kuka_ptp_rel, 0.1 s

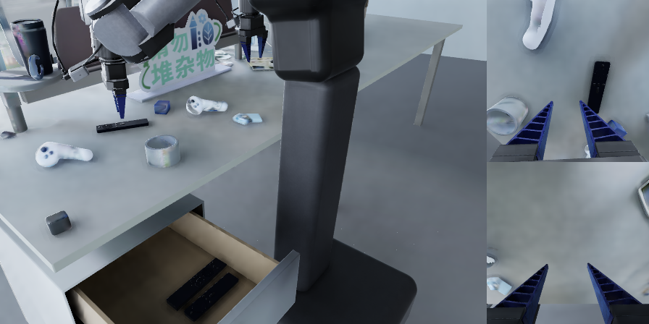R joints -57 -62 55 -95 -76 84 -49, 366 -270 371, 0 -1 -100, 5 -100 1, 71. L joints -32 51 -23 -96 52 97 -6, 369 314 343, 4 9 -100, 91 -41 0, 49. Camera -506 823 754, 55 -66 -51, -76 -65 0

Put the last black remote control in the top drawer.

R: GRIP(71.5)
L: PTP_REL {A1 -3.33, A2 -0.51, A3 -1.94, A4 4.21, A5 1.58, A6 -1.30, A7 2.11}
L: GRIP(50.6)
